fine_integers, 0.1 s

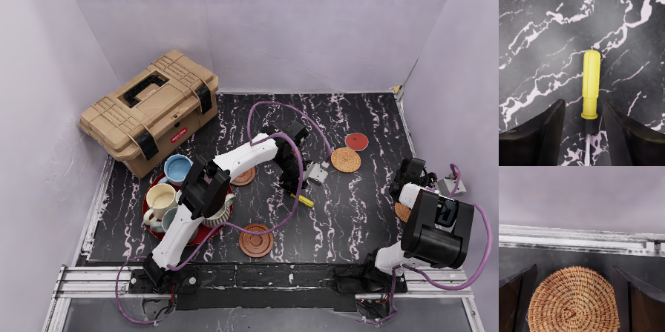R 221 -523 39, 3 -86 -51, -100 -4 1, 76. L 276 -119 59, -36 -58 -74, -86 51 1, 37. Camera -172 28 947, 52 2 -86, 0 -100 -2
22052,-52283,3931,16238,-15621,9206,7571,27632,-11872,5940,12127,-21285,4578,3715

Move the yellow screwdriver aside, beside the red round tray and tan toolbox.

21773,-52556,4037,15997,-15523,9165,7450,26848,-11937,6816,11626,-21201,4371,3630
